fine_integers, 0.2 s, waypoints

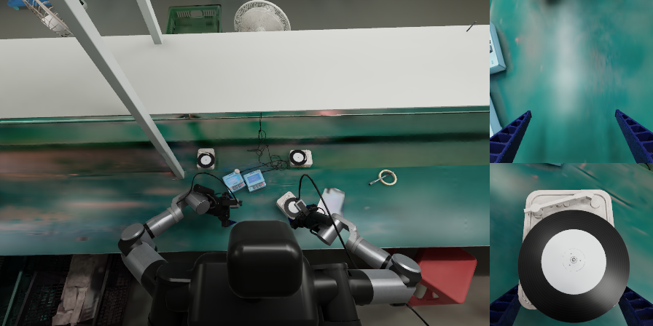R 318 -245 58, 47 35 -81, 61 -80 0, 97. L 323 73 79, 0 -59 -81, -100 -1 0, 103. Camera 45 6 1254, 43 1 -90, -2 -100 -2
31750,-24536,5773,-26673,-8999,-8687,9700,32302,7340,7884,18697,-18505,6077,10256

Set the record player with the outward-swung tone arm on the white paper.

31411,-27471,5702,-27778,-6756,-9050,5598,32326,7314,7890,18692,-18507,6070,10340
